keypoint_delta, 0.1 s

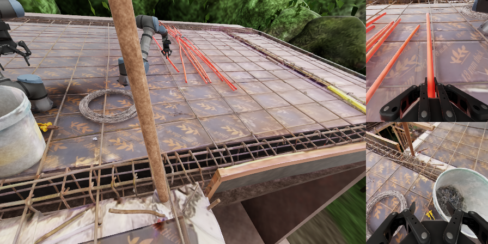R -703 371 756, 37 87 -32, -68 2 -73, 88. L -111 710 2087, 20 77 -60, -95 0 -31, 21. Camera 796, 6 62 78, 99 -10 0

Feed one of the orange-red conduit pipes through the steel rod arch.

L503499479519500506480500493
